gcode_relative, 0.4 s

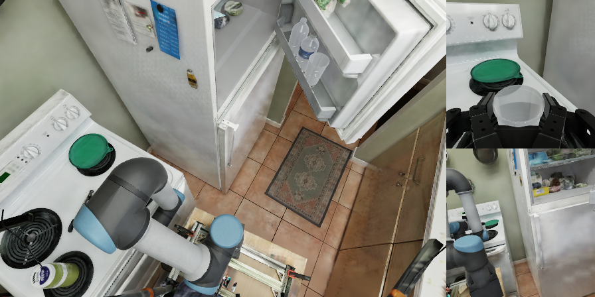R 112 483 133, 65 69 -31, 73 -69 1, 61. Camera -115 -13 1074, 44 10 -89, 22 -98 0

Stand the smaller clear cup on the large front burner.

G91 G1 X0.2 Y-0.2 Z0.6 A0.0 B0.0 C0.0 S20.7
